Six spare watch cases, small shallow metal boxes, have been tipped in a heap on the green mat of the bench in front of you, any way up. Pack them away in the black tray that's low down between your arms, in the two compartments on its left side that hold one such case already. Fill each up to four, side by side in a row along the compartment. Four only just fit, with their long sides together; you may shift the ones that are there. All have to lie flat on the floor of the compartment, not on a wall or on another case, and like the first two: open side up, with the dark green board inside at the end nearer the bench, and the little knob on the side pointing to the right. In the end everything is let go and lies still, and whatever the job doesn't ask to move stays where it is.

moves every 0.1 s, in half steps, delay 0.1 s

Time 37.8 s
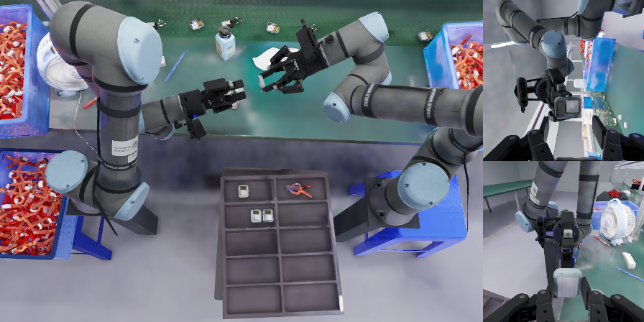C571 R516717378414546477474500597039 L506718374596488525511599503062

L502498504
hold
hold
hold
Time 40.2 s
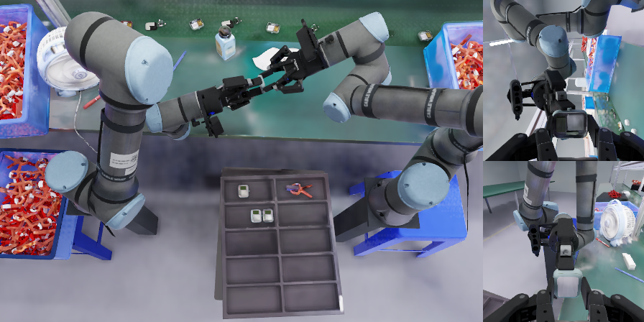C571 R516716377414545477474500597039 L518716376595487527513599502049

R500502500500500500516 L500500500500500500485
R500502500500500500516
R500502500500500500516
R500502500500500500516
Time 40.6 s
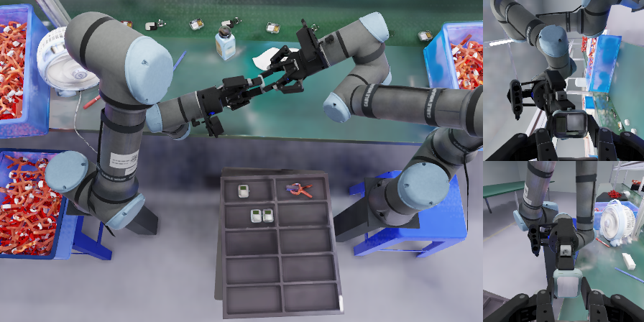C571 R516716378414545477474500597043 L518716376595487527513599502049

R515496506500500498507 L479506490
R532488512 L458510483498500500490
R519512528503500477506 L448540456481502512490
R503534544509500461506 L447568430465502524490
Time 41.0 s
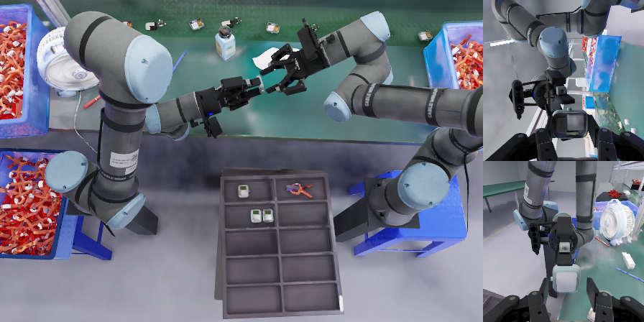C571 R518716378414546477474500597055 L516717375595487527512599502049

R469572560515502436506 L460604400442500541490
R442604571520502417505 L474628378428498553490
R423626578523504405500 L484648361417490562490
R411640581526504398500 L489662352411486567490
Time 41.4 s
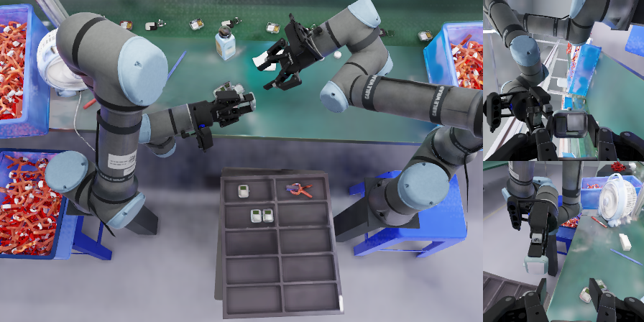C571 R515723385426565481476501597061 L512727365596506528499598482049

R407644581526504394500 L488670348410478571490
R403646584528504394500 L486676349410472573490
R403646584528504394500 L484678351414466575490
R401646584530504394500 L485680355416460576490
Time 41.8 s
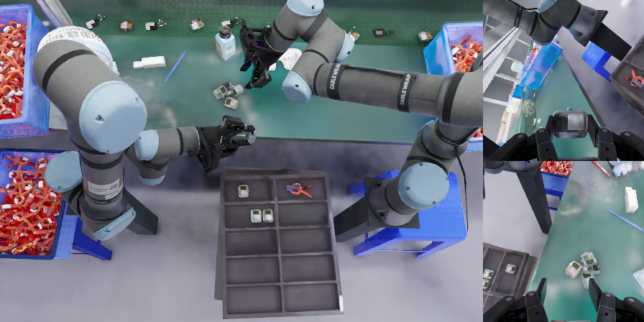C571 R503741395461591490478501598060 L511747348587543525476580446049

R409642579527504400500 L486680361423454578490
R416636574525502406500 L486680365427448577490
R442616555520502431500 L485682369433442578490
R464598538513500454500 L485682373439438580490
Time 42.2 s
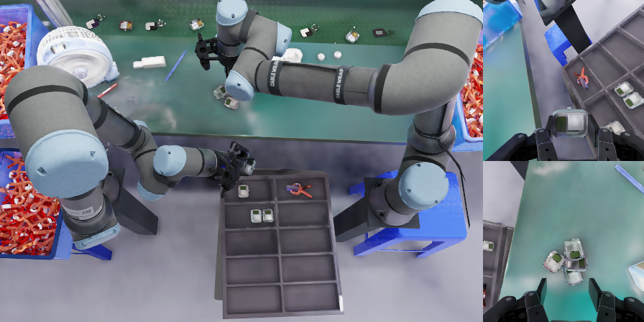C571 R492758405501600501480499598060 L510769331564575518468547418049

R482568522509500473500 L485684375445434583490
R493544511504500485500 L485686377452432584490
R498524504503500494500 L484682385459434581490
R500512500 L486678395467436576490
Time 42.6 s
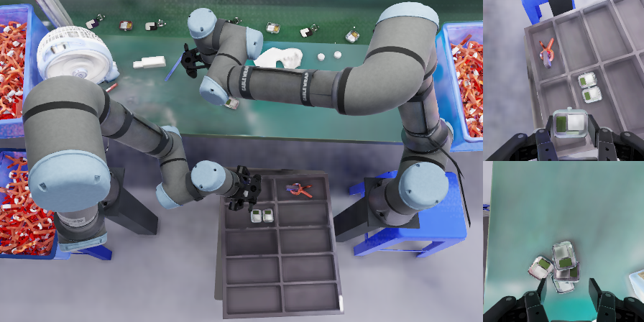C571 R489767409516599505480498598060 L509791316531595509481515403049

R500506500 L489652423479452557490
L492626447487468540490
L494586468493482523490
L496554482495490513490
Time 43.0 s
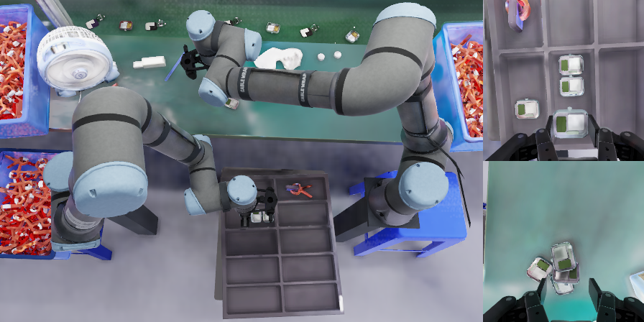C571 R489768409517598506480497598060 L508810306504600502500502400049

L497530492499496506490
L498516496
L498508498
L498506498
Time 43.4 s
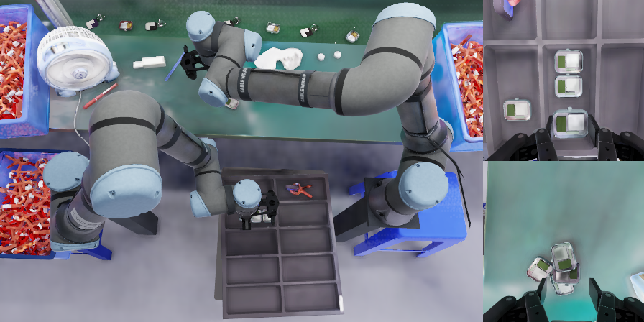C571 R489769409517598506480497598060 L508814305501600501503501400049

hold
hold
hold
hold
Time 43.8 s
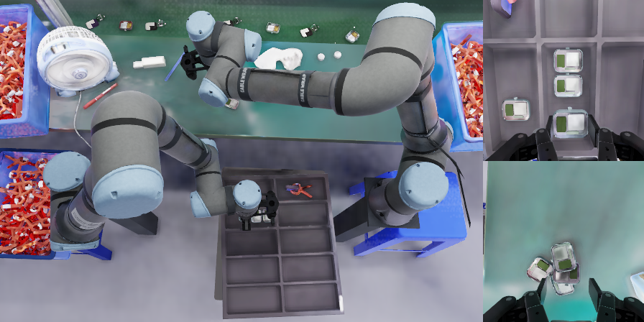C571 R489769409517598506480497598060 L507815304500600501503501400049

hold
R502512500502500500500 L500512500
R506526501506500501500 L500526500
R508540501508498503500 L500540500
R510552501513498505500 L500550500
R510550501511498505500 L500550500
R508546503506498503500 L500544500
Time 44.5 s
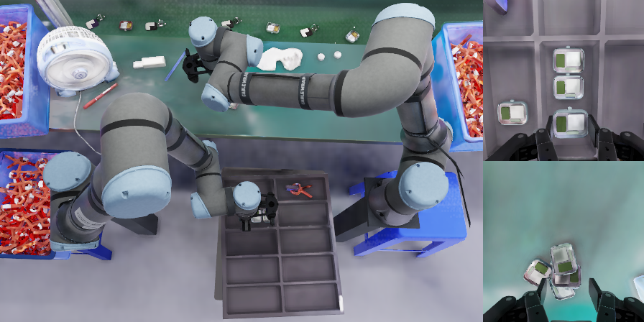C571 R490773409516598509479494598060 L507819304500600501503501400049

R506536503 L500536500
R504530504 L500528502
R504524502 L500520502
R504518502 L500514502
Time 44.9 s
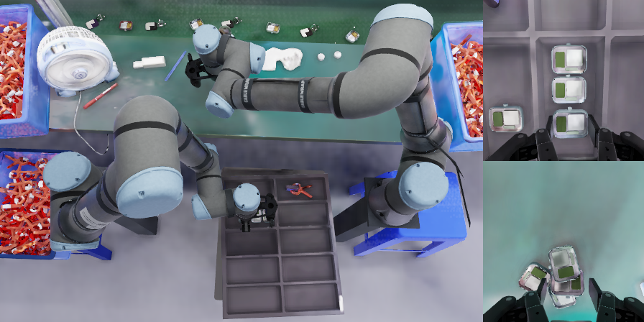C571 R490777409515598511479492597060 L507824304500600501503501400049

R502512502 L500508500498498500514
R502508502 L500506500498498500505
R502506502500500500474 L500504500498498500505
R502504502500500500474 L500502500500500500505
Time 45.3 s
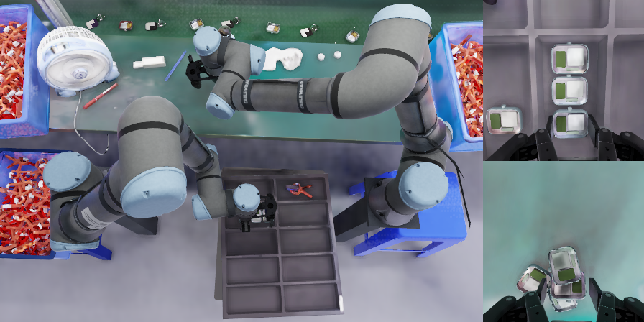C571 R491779409515598511479492597060 L507825305500600501503501400050

R502504502500500500474
hold
R500502500500500500486
R500502500500500500486
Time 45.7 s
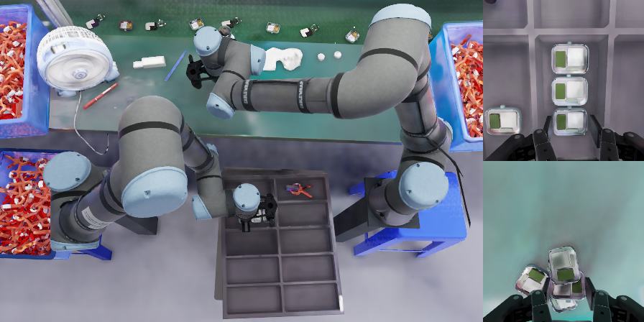C571 R491779410515598511479492597049 L507825305500600500504500400054

R506496501500500500486 L500474500
R510492501 L500448500
R523480503 L493414505500496500500
R535470504 L483388510502494498500
R530448500 L454370534506482497506
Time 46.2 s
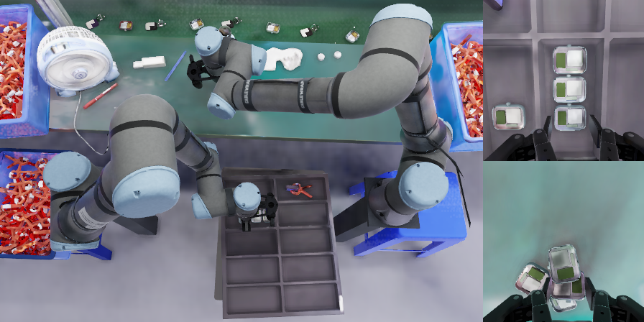C571 R492779410515598511479492597049 L507820305500600501504501400054

R518428496 L426360555509470495506
R522424467501502506490 L398356574513460494506
R529424440499502510490 L380354589515452492506
R550444395498504518490 L368356596515448490500
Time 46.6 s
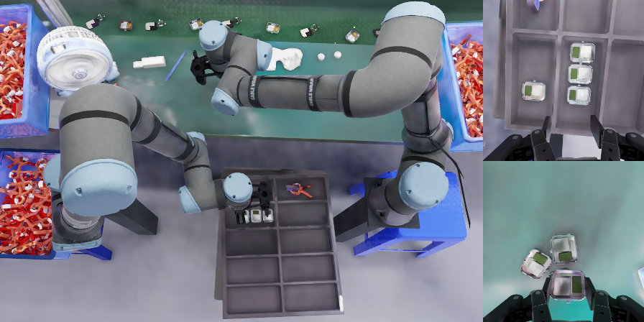C571 R495772409514598511479492597049 L500804310502600504514504401059

R568462359497506527490 L363356599515446490500
R585478333496506531490 L361358601517446488500
R595488318494506535490 L359358601517446488500
R601494311494506537490 L373368606516446486500
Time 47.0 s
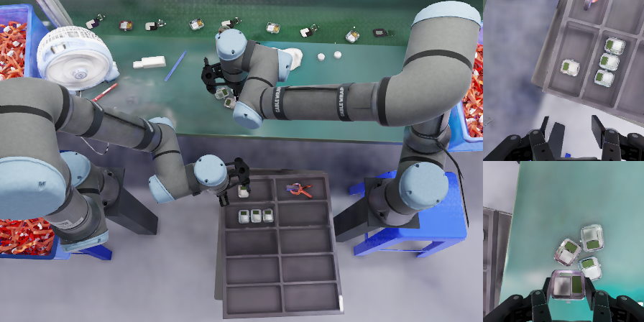C571 R503767394506599510482491598049 L485786322504599512535509407060

R604498306492506537490 L386378612516446486500
R604500306492508537490 L418398622514446484500
R606500304492508537490 L445416631514446482500
R600508309490508537490 L487440647514446482500
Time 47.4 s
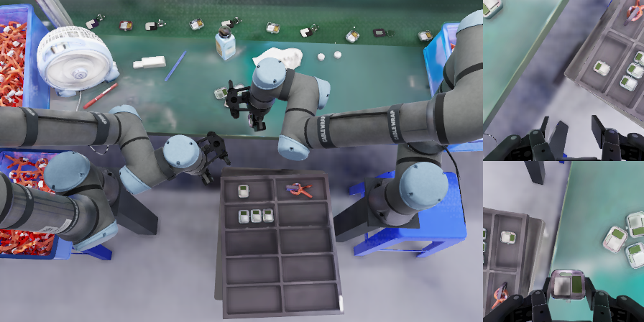C571 R515767371491599508486491599049 L472771336507598520555513418060

R595514314490506537490 L519458659514446480500
R577534332490506537490 L554478671514448480500
R560554346490506537490 L580492682514448478500
R531584371490506535490 L597504688514448478500
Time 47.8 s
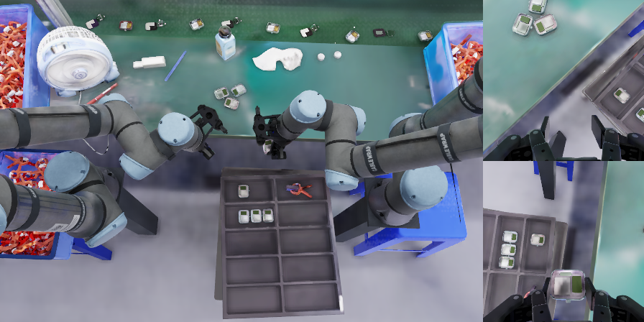C571 R526769349476597505490493599049 L473765354509596527573512433060

R509610392490506535490 L605510693513448476500
R482640416488506536490 L605516689513450476500
R464662432488506536490 L604522681511452477500
R450672448488506534490 L580534646510464481500
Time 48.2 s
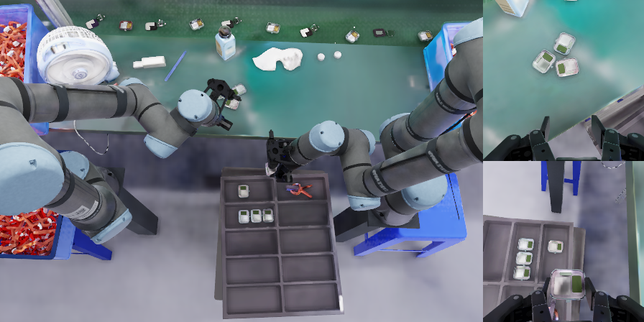C571 R527782335462592502493495600049 L485766377512593535586508450060

R440682455490506531490 L559544610507476487500
R444664466491504525490 L534538570503486492500
R447644476494504519490 L519528540502492496500
R464602484495502513490 L509516521
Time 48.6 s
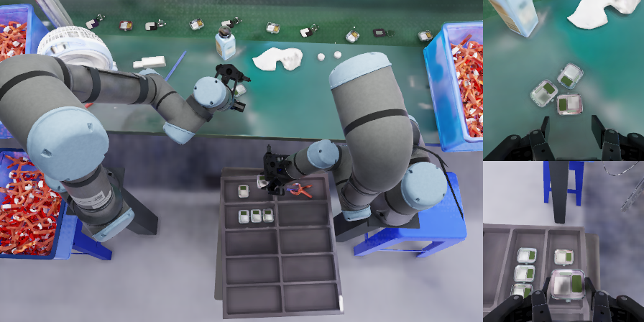C571 R521800330451587499496499600049 L493770391513591539592503461060

R477564493497500508490 L505508509
R487534495 L502504504
R494516497
R496508498
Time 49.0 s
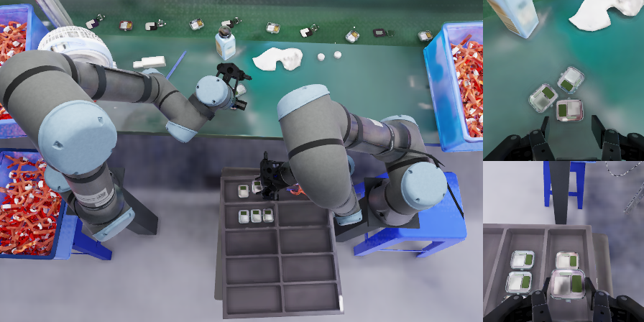C571 R517810329448585498496500600049 L494772393513591539593503462060

R496502498
hold
hold
hold
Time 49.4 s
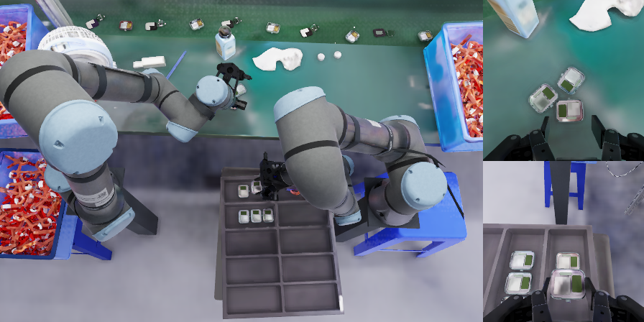C571 R517811329447585498496500600049 L494772393513591539593503463060

hold
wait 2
R498520502502502484490 L500512500
R498542502502502470490 L502526502500496500500
R496562502502502468490 L503542508
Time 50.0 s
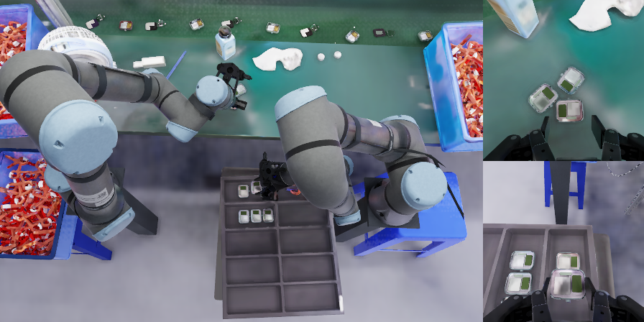C571 R517812329449586498496500600049 L494772393513591539593503463060

R498576502500500470490 L506554513
R498570502502500480490 L504552516
R500560502501500488490 L504548516
R502548502501500494490 L504538516
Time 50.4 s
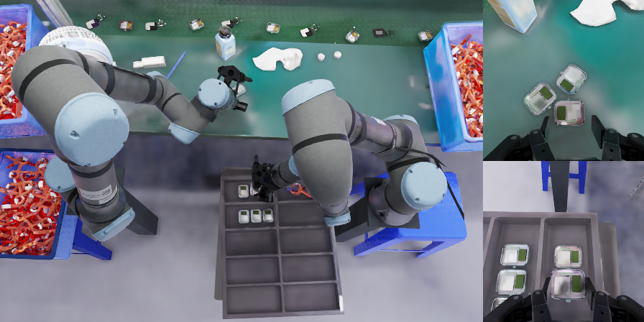C571 R516819329460591499496500600049 L495777394513591539593503464060

R502536502 L504530514
R502524500 L503522510
R502516500 L503516508
R502512500500500500514 L500510504
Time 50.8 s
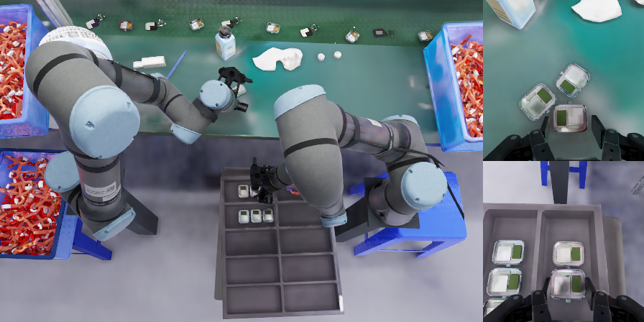C571 R516824329461592499496499600049 L495781396513591540593503464060

R500508500500500500506 L500506504
R500506500500500500506 L500504502500500500474
R500504500500500500506 L500504502500500500474
L500502502500500500474
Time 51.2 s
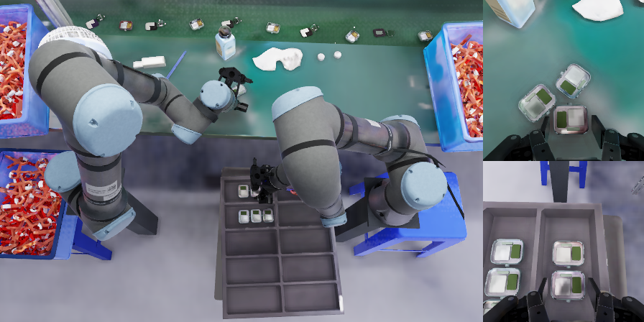C571 R516825329461592499496499600056 L495782396513591540593503464060

hold
L500500500500500500485
L500500500500500500485
L500500500500500500485
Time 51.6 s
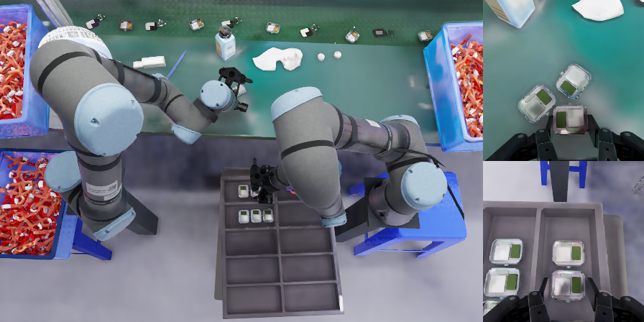C571 R516825329461592499496499600055 L495782397513591540593503464049

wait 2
R500474500 L499476492
R500450500 L496450486
R502412502500498498500 L490424469500502500490
R502382504502498498500 L485404455500506502490
R510348513505492491500 L464416418496518504490
R514322520507488489500 L446434384495530507490
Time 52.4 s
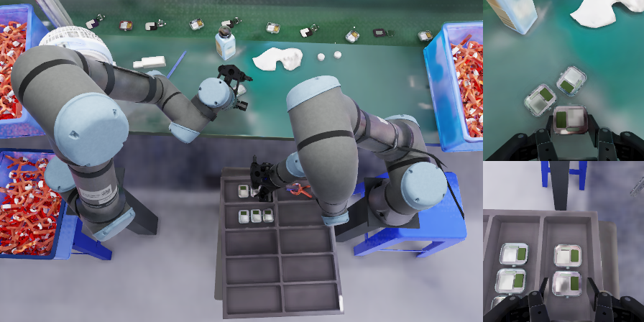C571 R516816329462592499496499600055 L494775394513591539593503463049

R520306530510482485500 L428458347493542507490
R524296535512480482500 L417478325491552507490
R522306550512478480500 L411490309491556507490
R517316562512476478500 L406498302491560507490
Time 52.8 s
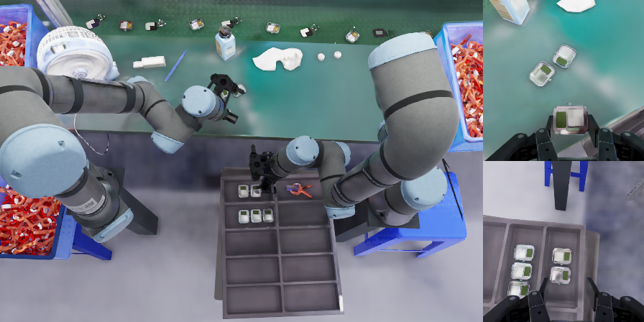C571 R518794332467594501489496599055 L487768378516592535586504450049

R506342586512476478500 L416510302491562507490
R496362605512474478500 L425522305493564507490
R482396635512474478500 L448540313493564505490
R470422657512474478500 L467556321494564503490
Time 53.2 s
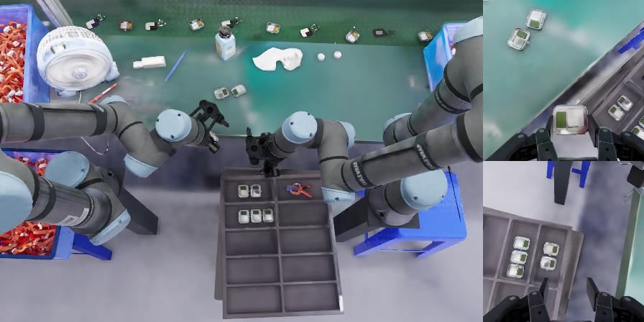C571 R518775341476597503479492597055 L477769354521594526571504429049

R459448678510476479500 L494580332494564503490
R452466693509476477500 L519598339494564501490
R447480704507476477500 L543618348496564500490
R444488710507474477500 L561632354496564498490
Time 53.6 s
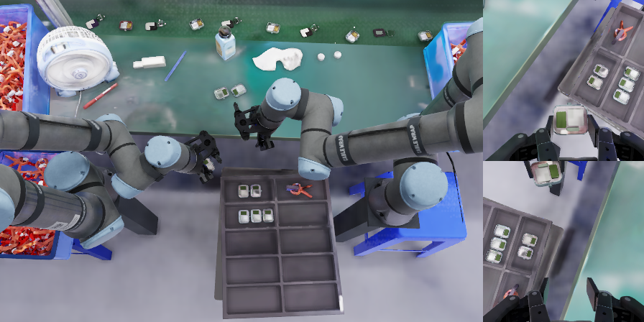C571 R513768361484599505468490594055 L476777334526595518549503413049

R442492712507474477500 L574644358498564496490
R443494714507474477500 L580650362498564496490
R445500704505476477500 L584650371499560494490
R448504695506478479500 L583652382499556494490
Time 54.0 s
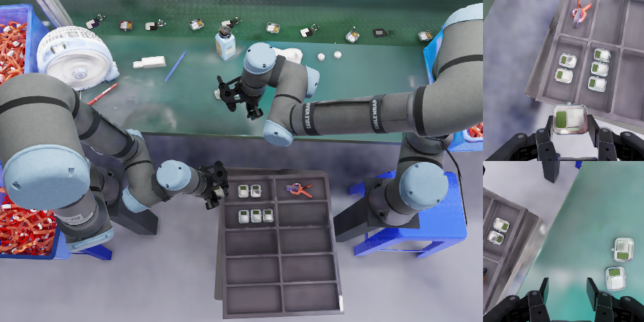C571 R506766386493600507457491590055 L485793317531595509525501403049

R463522647504482483500 L566632412499542494490
R474536606503488488500 L551614440500528496490
R487534562501492492500 L532580464500516498490
R494526533 L520550480500508500490
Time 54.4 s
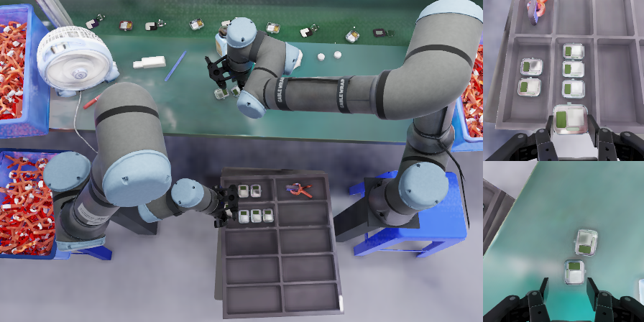C571 R501768405499600508450492586055 L493809306534594503506500400049

R498516516 L509528491
R499508508 L505514495
R500504504 L502506498
hold
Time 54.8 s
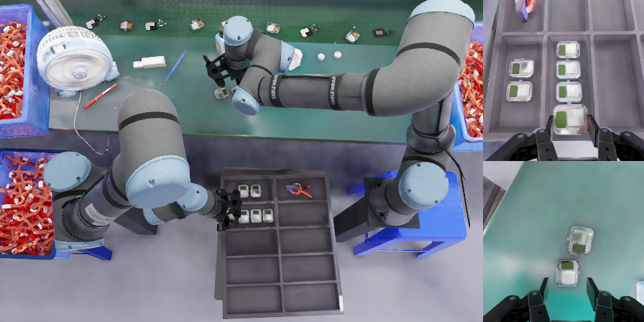C571 R500771408501600509449493585055 L495814304534594502504500400049

hold
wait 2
R502500498500482500500 L498512500
R502502498500464498500 L498526500500500498490
R504506496499424494500 L498542500
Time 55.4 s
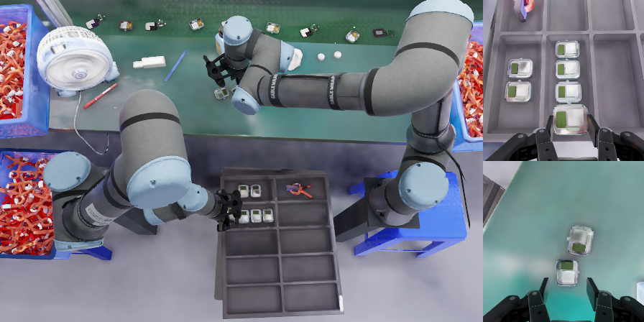C571 R500771409501600508447493584055 L495815304534594502503500400049

R505510495499392492500 L498552500
R505514493499366490500 L500550500
R507516493499348488500 L500546500
R507518493499340488500 L500536500
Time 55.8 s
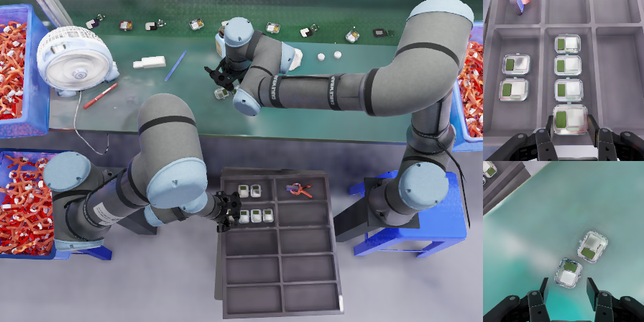C571 R501772408501600508418496558055 L495820304535594502503501400049

R507518491498334486500 L500528500
R507520491498336486500 L500520500
R507520491498338486500 L500514500
R505528493499370490500 L500508500500500498514
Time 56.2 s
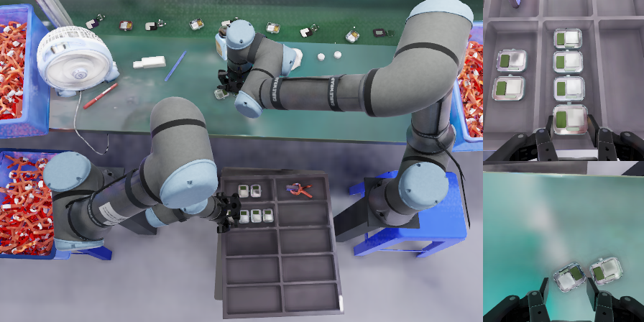C571 R502774407501600508400501493055 L495824304535594502503501400049

R504536496499400492500 L500504502500500498505
R502540498500436496500 L502502502500500498505
R502540500500464498500 L500502502500500498505
R500536500500482498500 L500500500
